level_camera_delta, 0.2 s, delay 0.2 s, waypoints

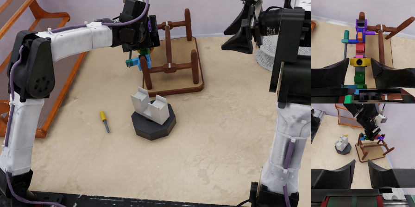R 114 449 623, -92 20 33, 28 -25 93, 42. L -134 575 827, 2 55 84, 100 -5 1, 74. Camera 701, -12 73 68, 99 16 0

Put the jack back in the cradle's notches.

R500500500500500500501 L501496497500502496499
